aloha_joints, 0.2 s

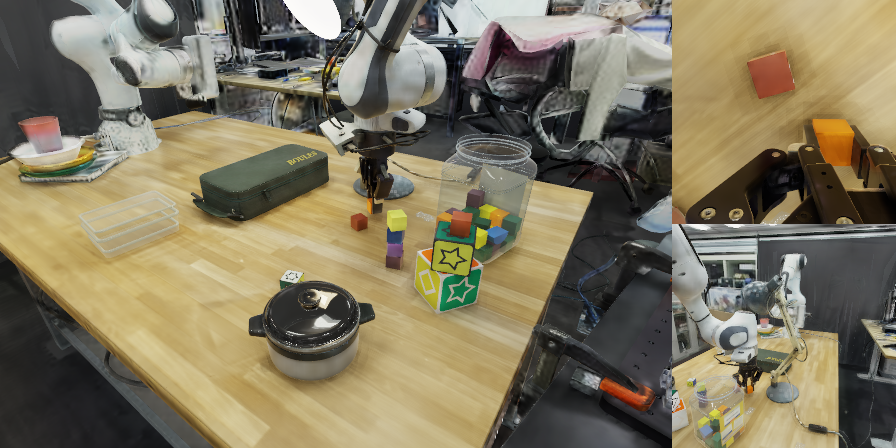R joints 4 48 -6 -104 10 152 106, 635 -32 28, 1 0 -100, 89 -45 1, 26. Camera 116 518 405, 66 -56 -49, -66 -75 -3
[0.061, 0.844, -0.107, -1.809, 0.170, 2.655, 1.854, 0.29]

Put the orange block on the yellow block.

[0.108, 0.622, -0.118, -2.012, 0.133, 2.626, 1.788, 0.00]
